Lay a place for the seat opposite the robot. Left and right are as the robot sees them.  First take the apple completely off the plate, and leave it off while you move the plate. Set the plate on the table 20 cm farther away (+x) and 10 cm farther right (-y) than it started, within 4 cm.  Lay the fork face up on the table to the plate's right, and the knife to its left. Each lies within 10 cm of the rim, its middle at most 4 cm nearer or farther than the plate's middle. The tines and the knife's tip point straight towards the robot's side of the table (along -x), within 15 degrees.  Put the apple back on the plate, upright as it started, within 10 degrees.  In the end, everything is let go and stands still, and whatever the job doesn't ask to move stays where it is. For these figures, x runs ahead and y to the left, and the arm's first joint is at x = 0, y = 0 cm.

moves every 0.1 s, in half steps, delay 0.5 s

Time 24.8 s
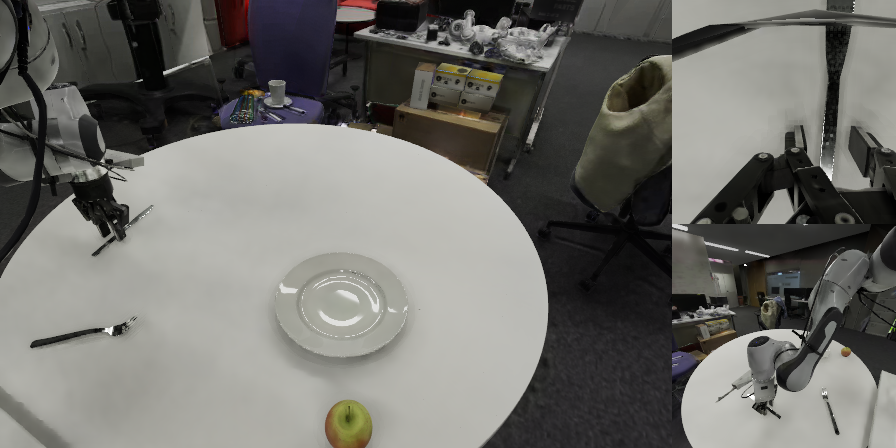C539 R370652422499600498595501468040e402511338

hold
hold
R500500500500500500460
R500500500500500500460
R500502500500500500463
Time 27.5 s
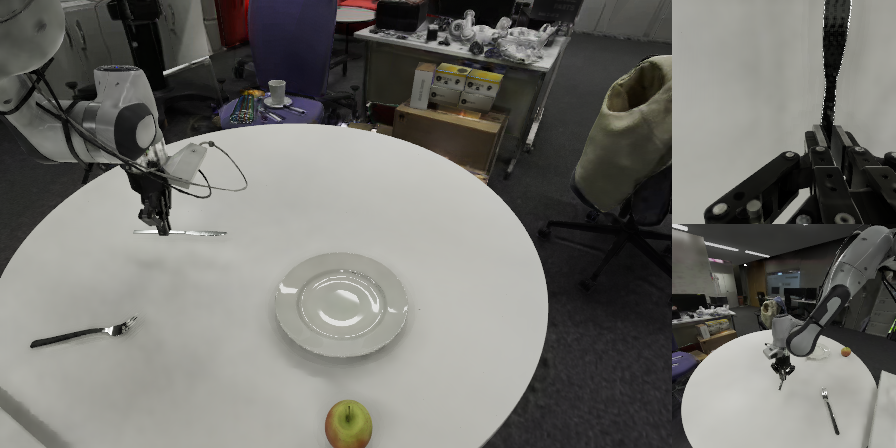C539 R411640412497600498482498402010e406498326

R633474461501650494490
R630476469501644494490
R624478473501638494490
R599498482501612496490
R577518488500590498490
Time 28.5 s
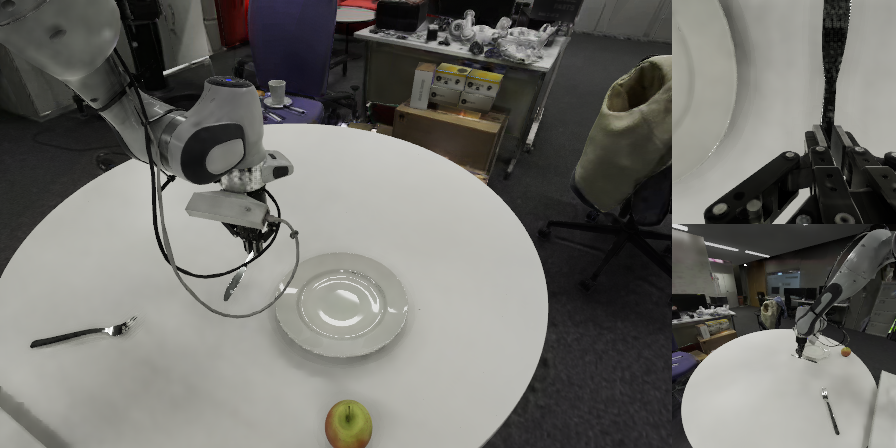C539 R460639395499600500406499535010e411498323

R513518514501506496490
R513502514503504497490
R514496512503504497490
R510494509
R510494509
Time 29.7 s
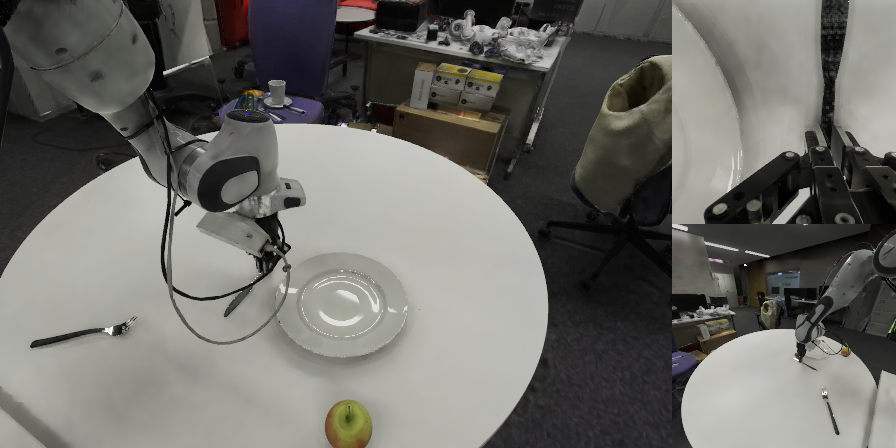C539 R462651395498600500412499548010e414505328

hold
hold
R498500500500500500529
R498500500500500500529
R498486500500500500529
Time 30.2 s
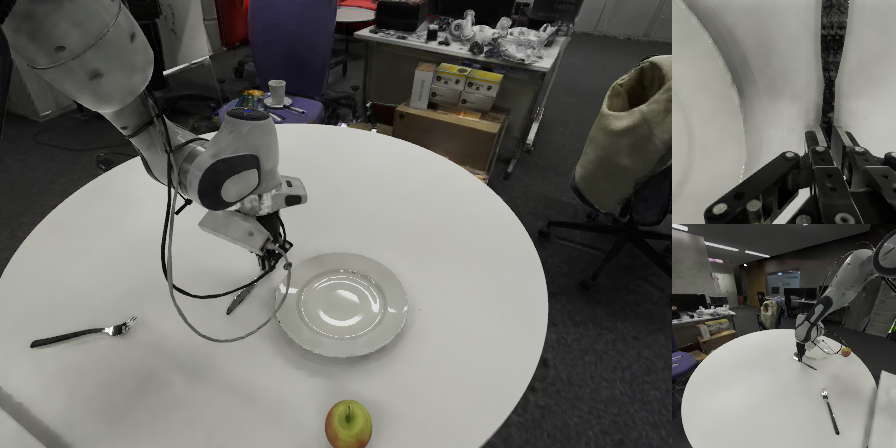C539 R463650396500600500413500549010e413505328

R498472500500500500520
R497442497500500500511
R493414494
R468412478498508501500
R440420458495514503500
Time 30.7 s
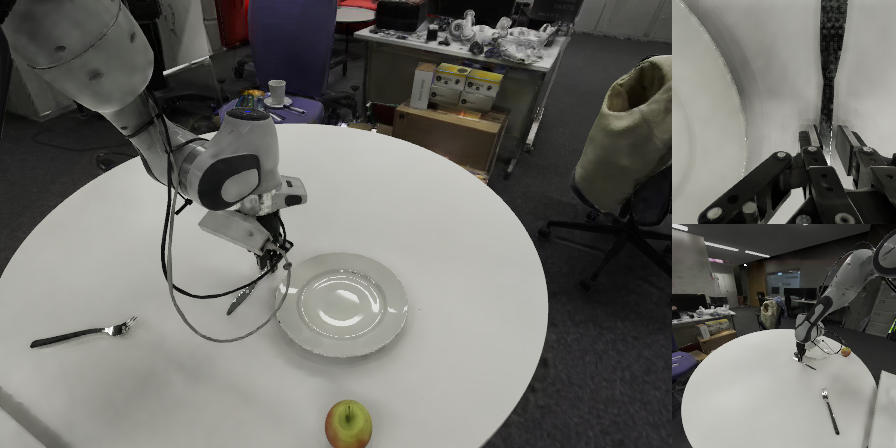C539 R463650396500600500413500549028e413504328

R396444431495526503500
R362466410495534503500
R335478393495542503500
R323482385498548501500
R320480381500550502500
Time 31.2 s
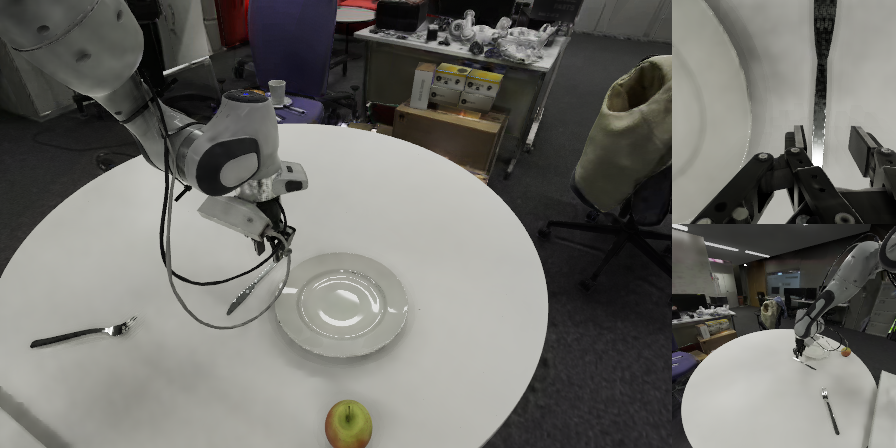C539 R463641398501600502414500552040e409500325

R320478381502552500500
R322476381502552500500
R324474382502552500500
R325476382502552500500
R327476384502552500500
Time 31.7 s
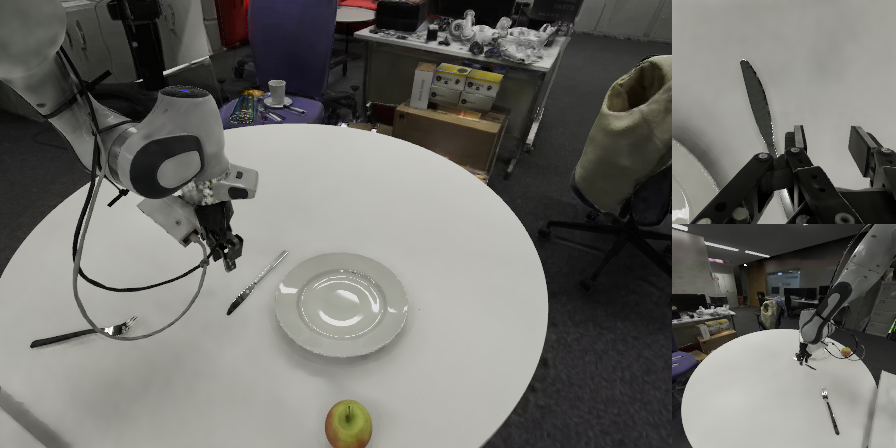C539 R437640385500600499431501572040e398489319

R343478393502546500500
R358478400502542500500
R396486422502530500500
R426494440502522500500
R462502462502512500500
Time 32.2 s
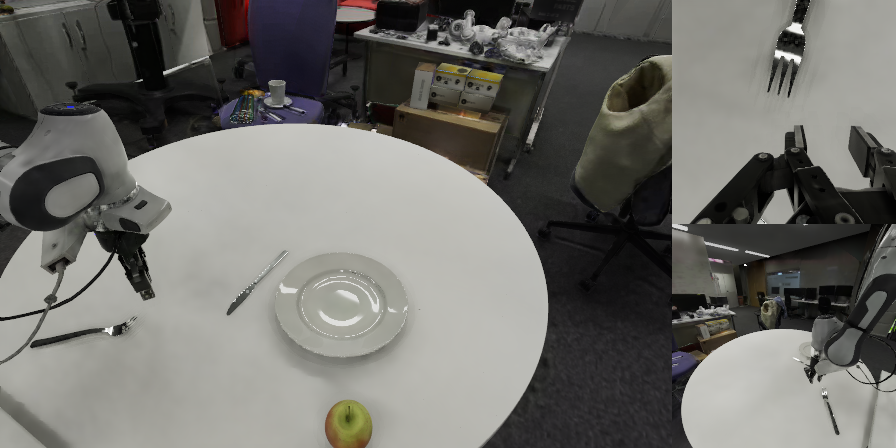C539 R405639368500600499459501591040e386480309

R484512475
R492512484
R493512486
R493510488
R495508488
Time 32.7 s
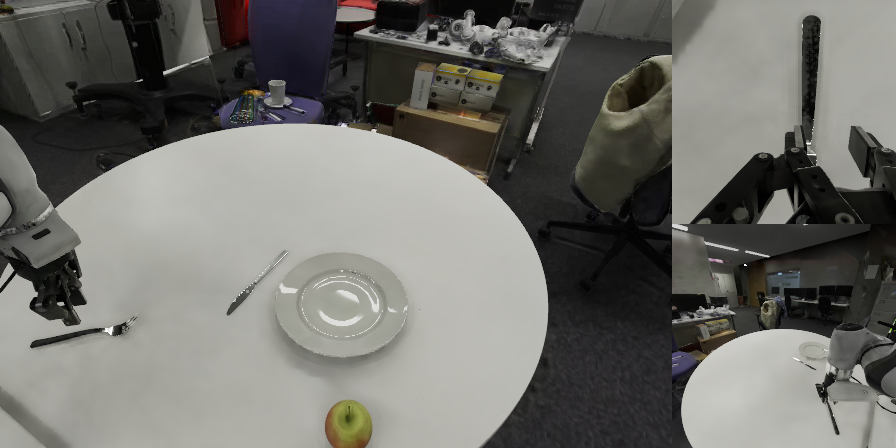C539 R385639356500600499479501598040e380477302

R494504490
R494502490
R496502491
R500500492
R501500494
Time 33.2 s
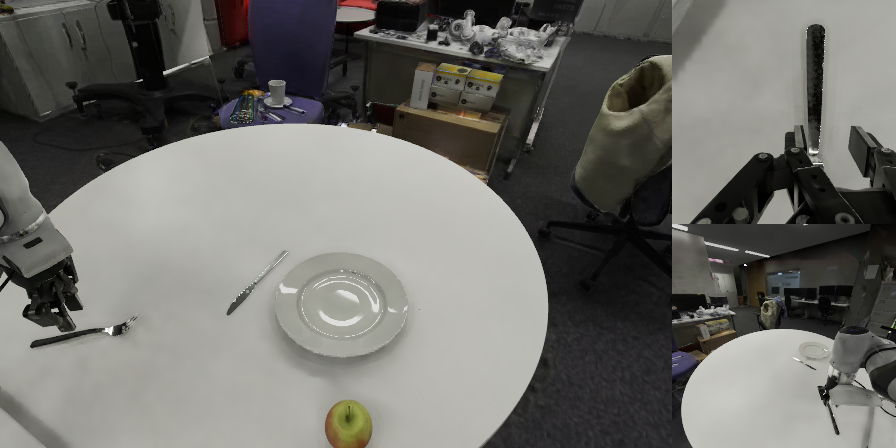C539 R385641355501600500481500598040e379477303

hold
hold
hold
hold
R502498500
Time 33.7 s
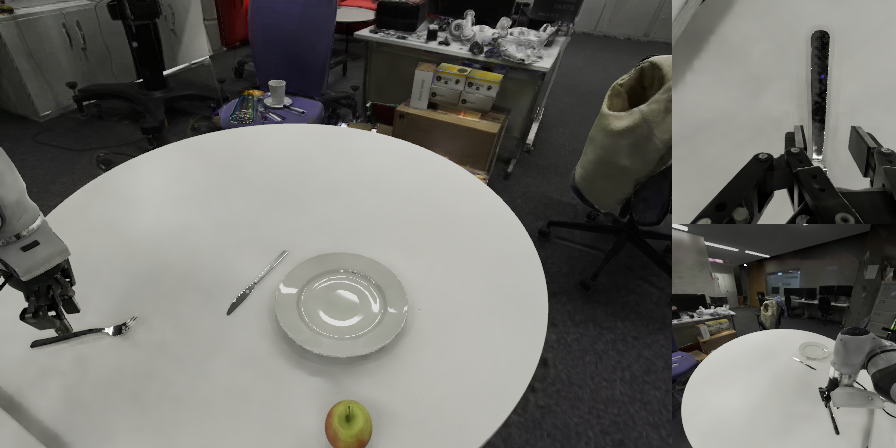C539 R384641354500600500480500598040e379477304

R504498501500496500500
R506506501
R508514500500494500500
R506528500
R504544499
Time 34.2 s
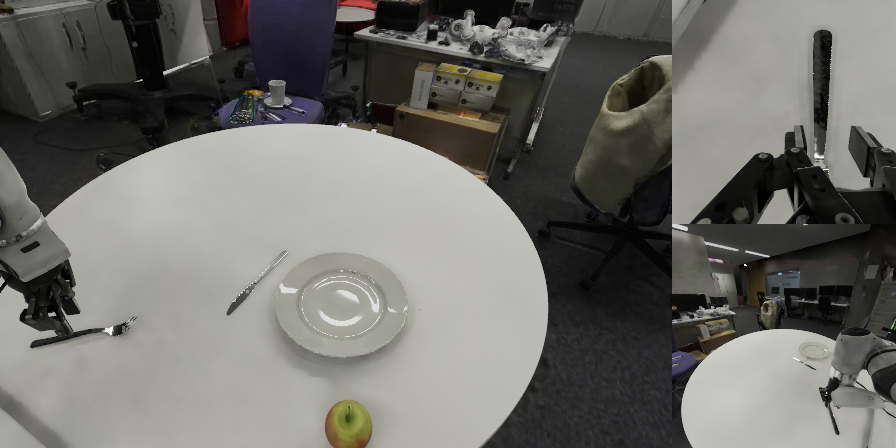C539 R384641354500600500480500598040e379477304

R502550499
R500554500
R501544504
R500534508
R501524511
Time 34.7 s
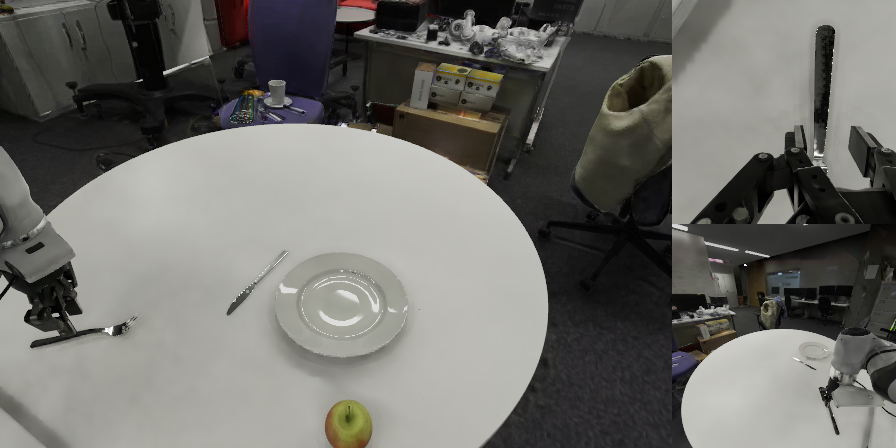C539 R385643354500600501477499597040e380478306

R500516510
R500510510
R500508508
R500508508
R500508508
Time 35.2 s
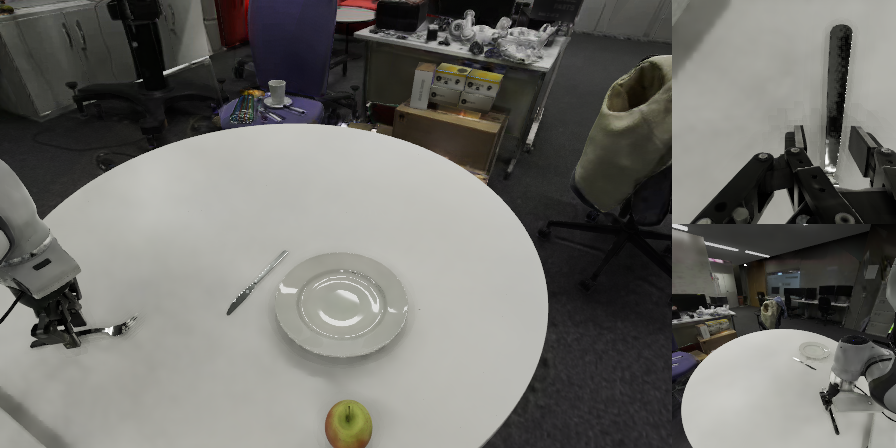C539 R385649353500600500477500597040e380482313

R500508506
R501506504
R500504502
hold
hold
hold
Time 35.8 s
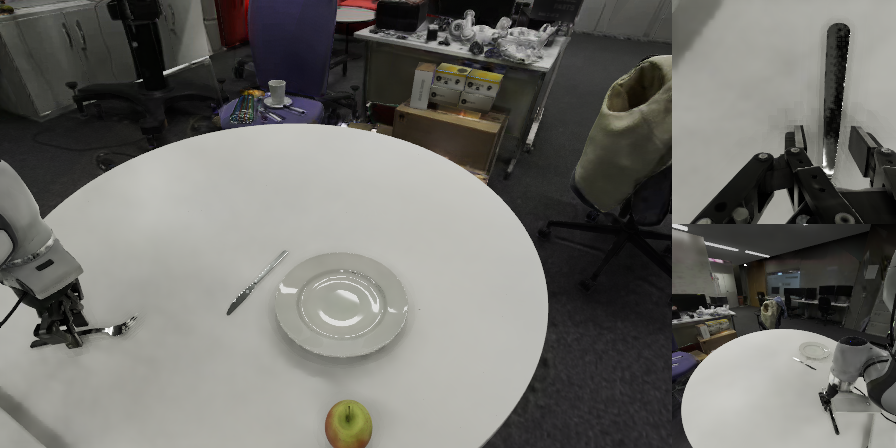C539 R385650354500600500477500597040e380483314

hold
R500498500500500500461
R500498500500500500461
R500498500500500500463
R500498500500500500472
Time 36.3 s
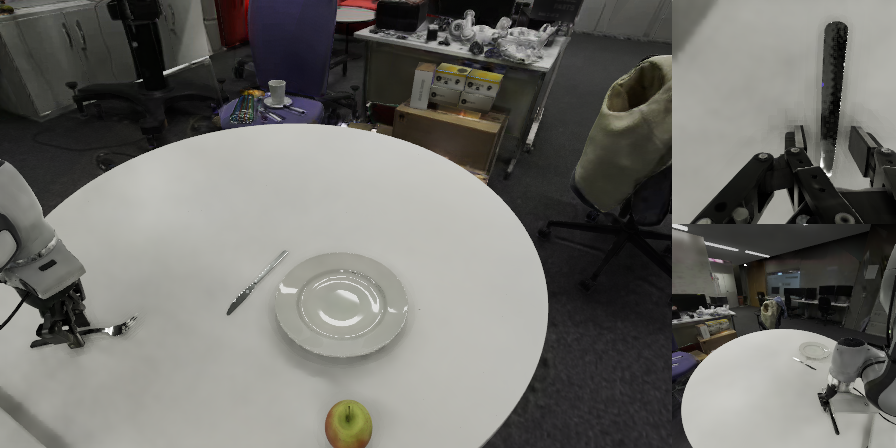C539 R385650354500600500477500597040e380484316

R500498500500500500481
R500498500500500500488
R500484500500500500488
R500470500500500500488
R502426499
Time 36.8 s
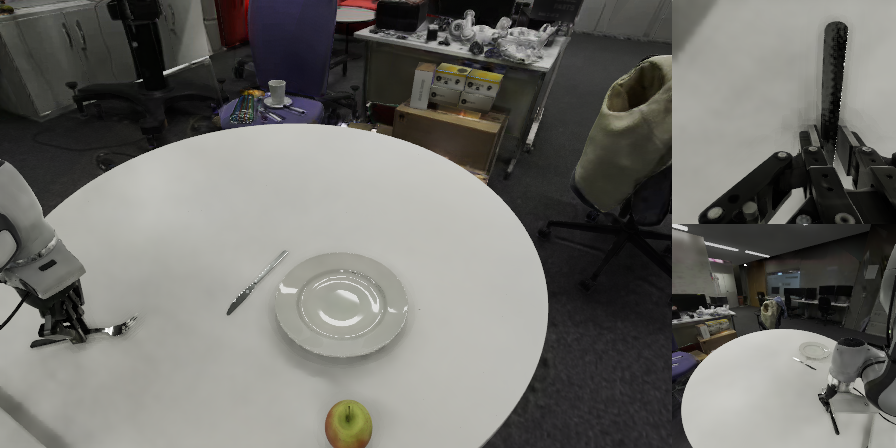C539 R385650354500600500477500597012e380483315

R507388496500502500490
R531364491500514502490
R551356484501528502490
R597384475501548504490
R633418471501564502490
R664454469500574502490
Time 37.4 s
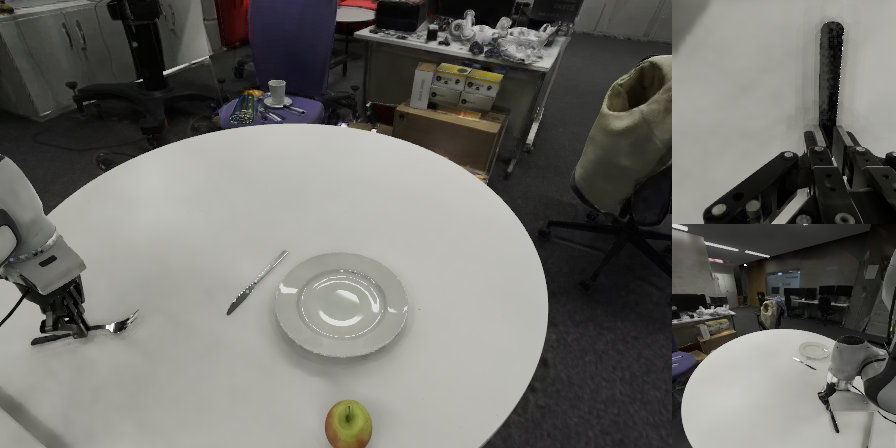C539 R387646356501600500477501597012e381481309

R680480473498580501490
R689494479496584501490
R691500488494586500490
R694506493494586500490
R697510496492586500490
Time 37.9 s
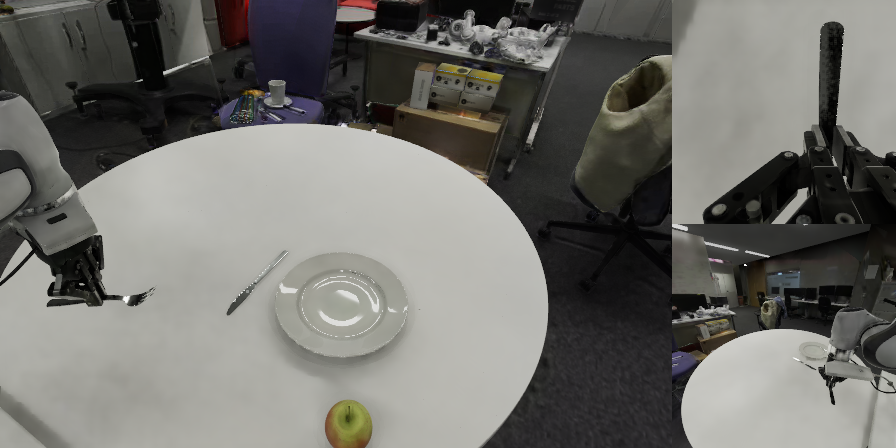C539 R406627355500600502505498600012e386473288

R699514496491586502490
R701514497491586502490
R703516497491586502490
R705516498491586502490
R705516498491586502490
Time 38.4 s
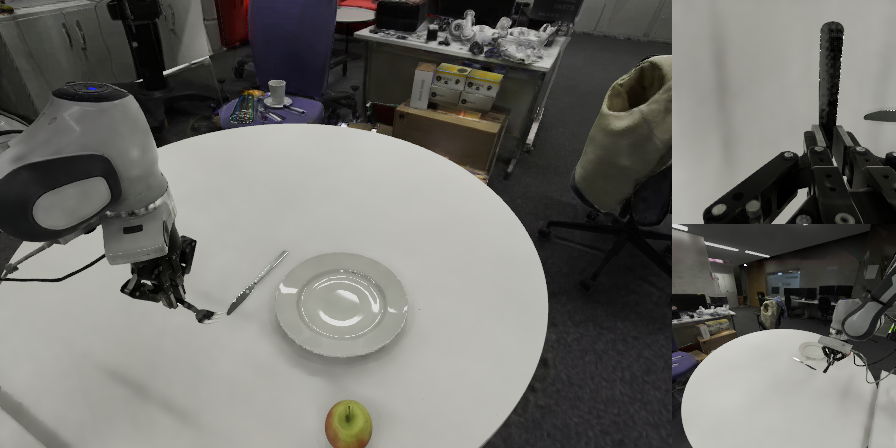C539 R441625353500600504554497584012e392475291

R707516498491586504490
R709518499491588504490
R711518499491588504490
R710524501491586502490
R710530501491586502490
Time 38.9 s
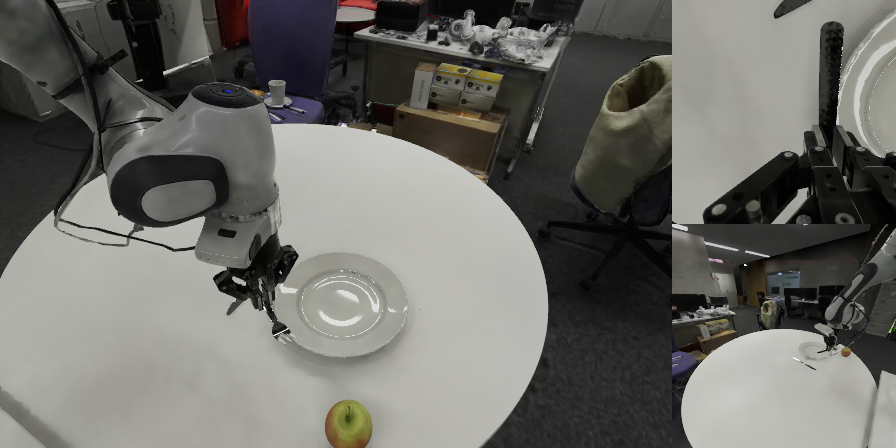C539 R477624351501600504590498544012e402482305

R702552501493582502490
R695572502493580504490
R662594502493564504490
R630606506493552504490
R582608510493532502490
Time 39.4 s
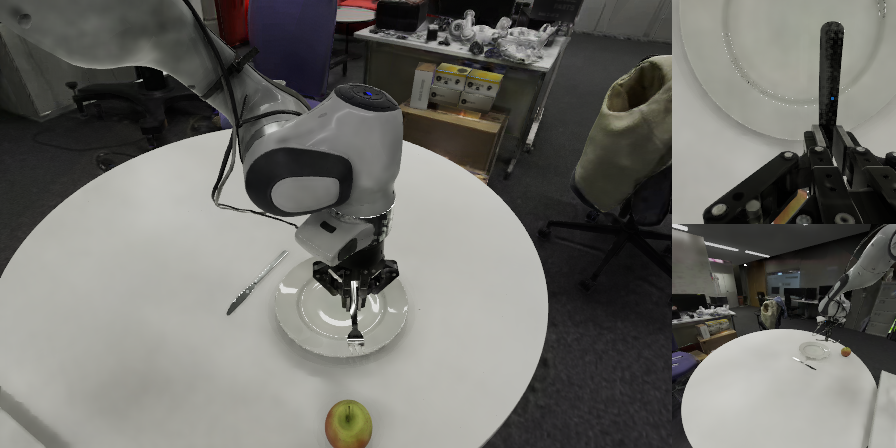C539 R513625350501600503600499492012e417498317

R548602514493520502490
R525582515496510501490
R516562512498508501490
R514538510498506500490
R515522506498506500490
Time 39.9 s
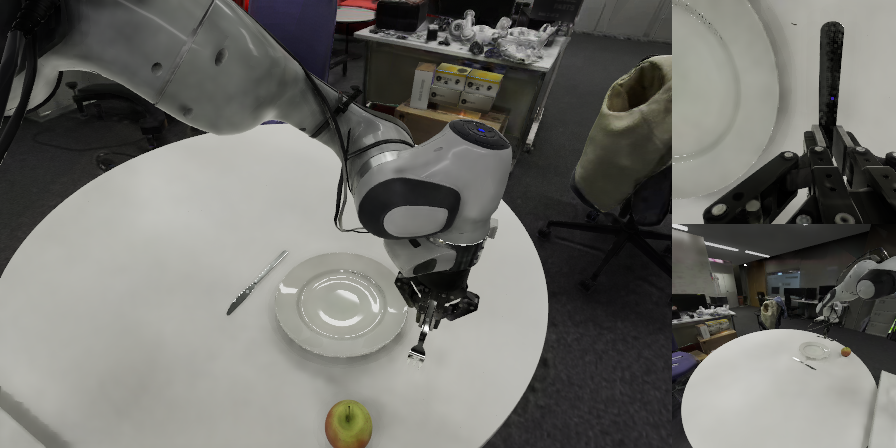C539 R540638348500600502589501455012e433519322

R514512503
R512506503
R510506502
R508506502
R506506500
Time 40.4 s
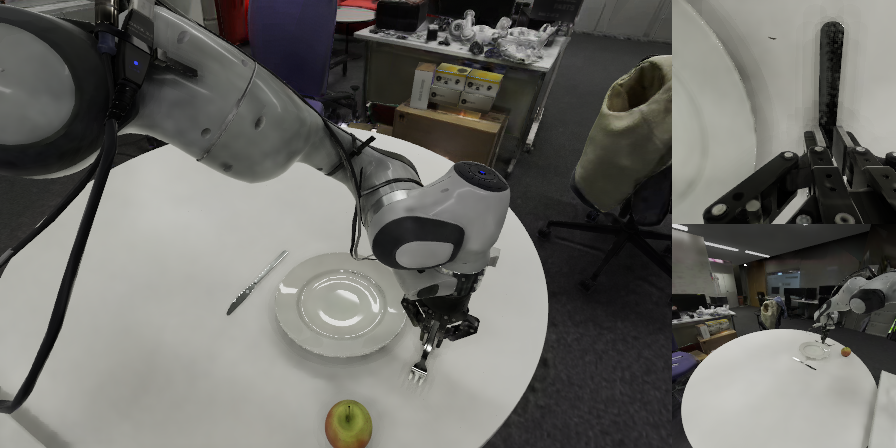C539 R542650350499600500588501453012e438531323

R504506499
R502504499
hold
hold
hold
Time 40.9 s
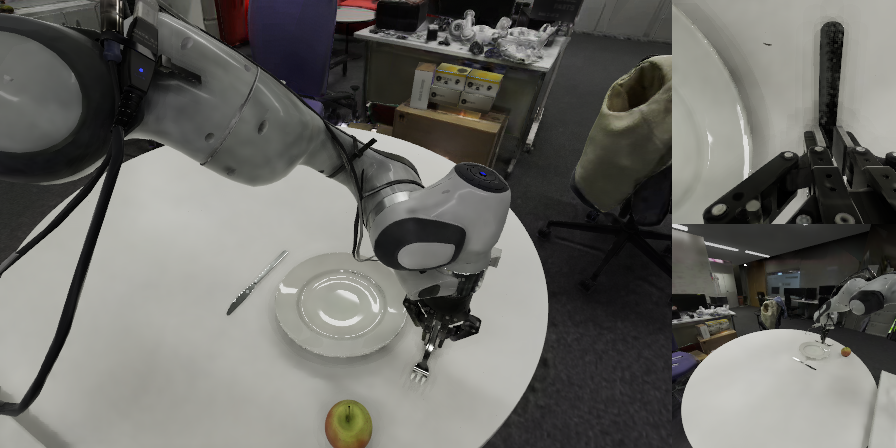C539 R543650350500600500588500452012e438532323

R499500498
R499498496
R499498498
hold
hold
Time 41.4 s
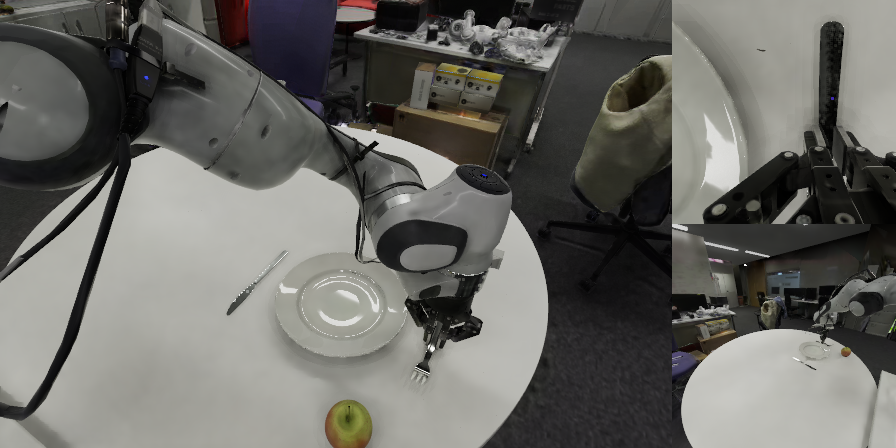C539 R543651351500600500587500451012e439533323

hold
R498498500500500500540
R498498500500500500540
R498482500500500500540
R498466500500500500540
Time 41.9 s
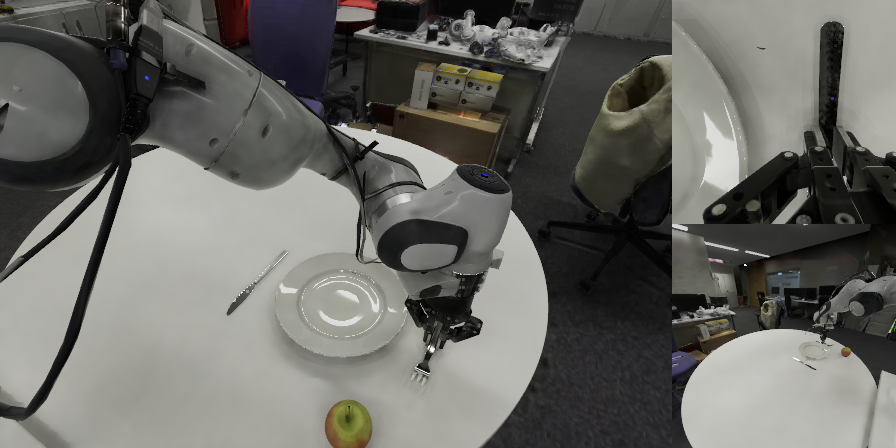C539 R543651350500600499587500451012e439533323

R495422497502502500540
R490382491502502500540
R460368463502508500540
R429372437500514502532
R381410400500522502523
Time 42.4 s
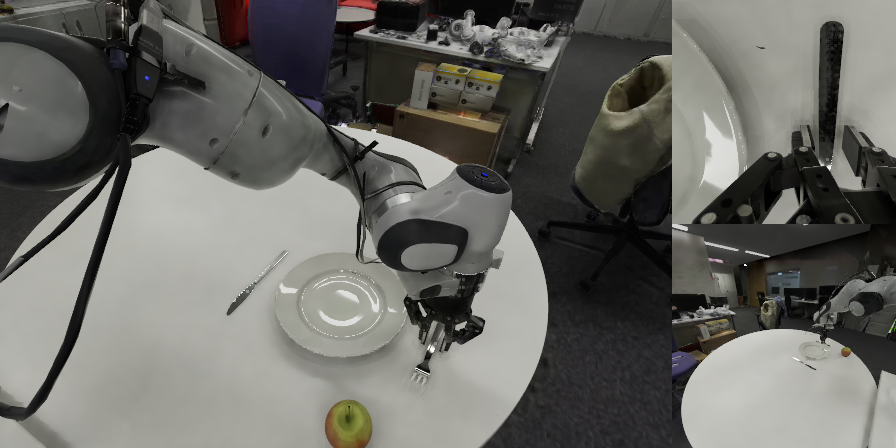C539 R543650350500600499587500451039e438531323

R346446375499528504514
R323476359501532502506
R313490350502534500500
R319492358502532499500
R330488371505530497500
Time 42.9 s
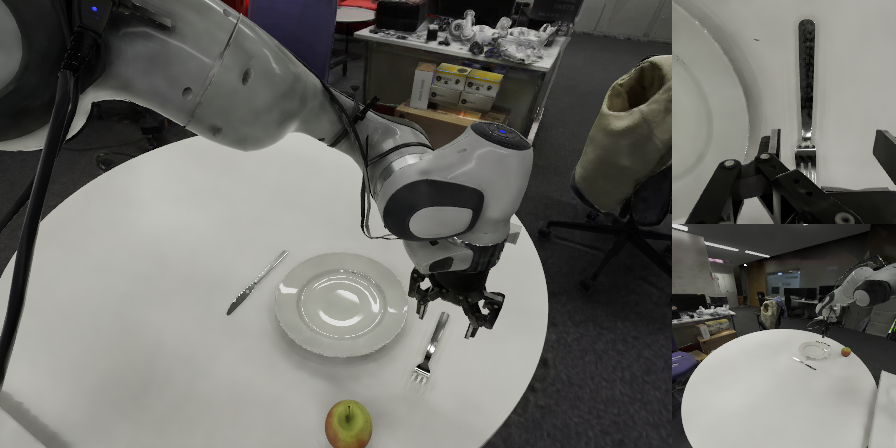C539 R542631345500600499585499447082e433519321

R366486409505522495500
R398484439507516496500
R434484469505510495500
R461486484505506495500
R478488490503504495500
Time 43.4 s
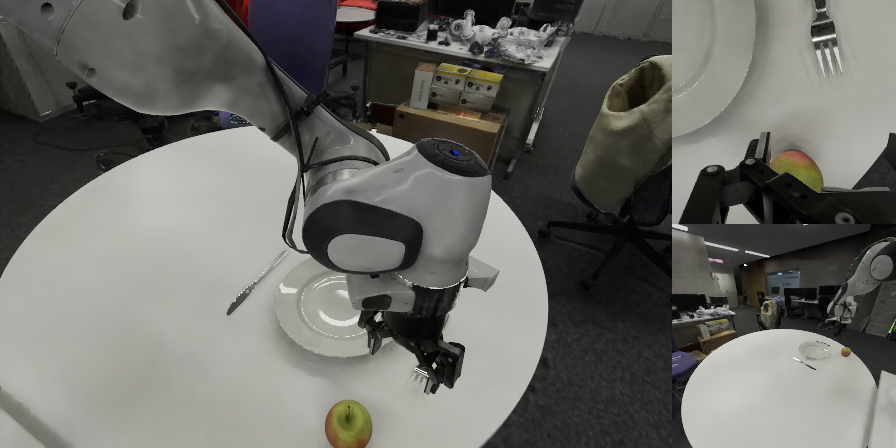C539 R517630319498600497573499432088e421499317

R485488492501502494500
R489490493501502494500
R489490493501502494500
R489490493
R491492496
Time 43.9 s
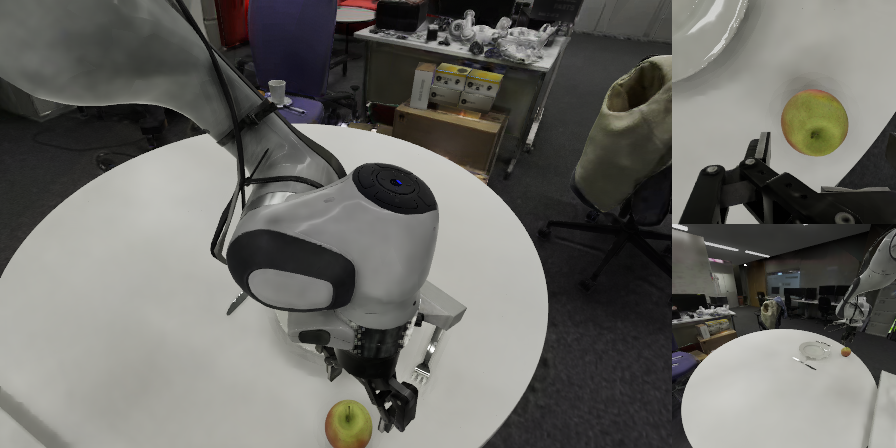C539 R506629312497600499569502427088e415491311

R494494499
hold
hold
R504502501
R504502501
